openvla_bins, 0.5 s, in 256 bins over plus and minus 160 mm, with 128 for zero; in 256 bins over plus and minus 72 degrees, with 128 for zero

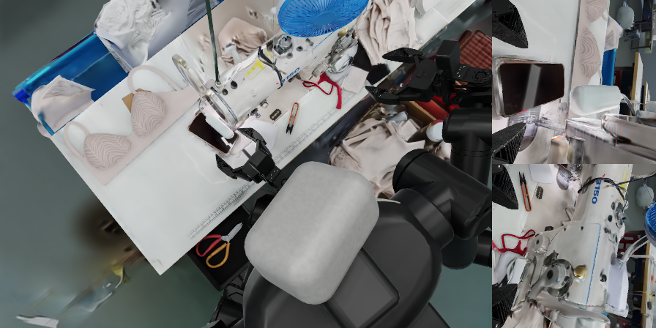R 325 -240 938, -70 -33 63, 51 -85 14, 92. L -61 -68 1065, -70 -54 47, 64 -76 8, 92. Camera 1075, 0 -17 -99

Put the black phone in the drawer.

128 128 128 128 128 128 255 128 127 134 115 138 133 255
